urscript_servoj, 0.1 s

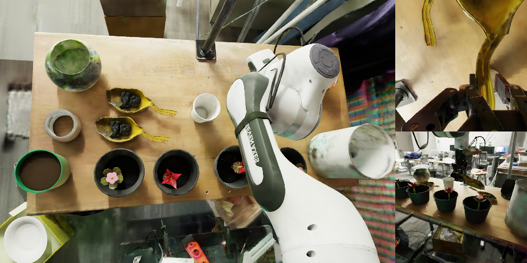R joints 10 20 -19 -101 14 122 -87, 652 -67 158, 6 8 -100, -95 32 -3, 27. Camera 444 211 842, 16 -21 -97, -2 -98 21
servoj([0.1675, 0.3466, -0.3345, -1.7600, 0.2359, 2.1346, -1.5214])
rq_move(175)

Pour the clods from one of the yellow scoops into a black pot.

servoj([0.2019, 0.3522, -0.3702, -1.8550, 0.1052, 2.2258, -1.4831])
rq_move(254)
